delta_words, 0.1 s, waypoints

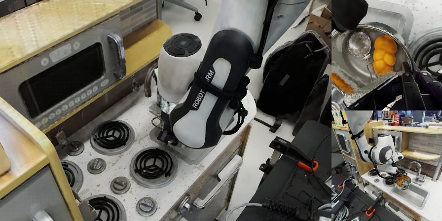R 18 657 563, -3 98 20, -49 16 -86, 7. Camera 804, 0 70 71, 100 0 0

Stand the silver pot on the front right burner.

R left 40 up 10 near 41 tipaway 2 cw 2 tipleft 1 close 7
